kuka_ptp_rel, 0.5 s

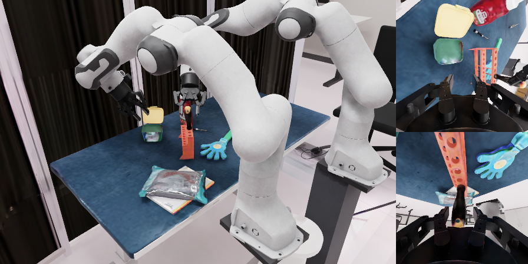R joints 44 38 -23 -92 56 90 -4, 459 163 179, -61 49 -63, -63 -78 0, 50. L joints 26 44 -18 -78 -11 92 7, 611 299 148, -37 -47 -80, -50 -63 59, 40. Camera -463 809 735, 69 -52 -50, -60 -80 0

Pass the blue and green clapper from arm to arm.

R: PTP_REL {A1 -3.16, A2 -0.29, A3 -0.60, A4 5.25, A5 -1.82, A6 -5.29, A7 2.11}
R: GRIP(58.2)
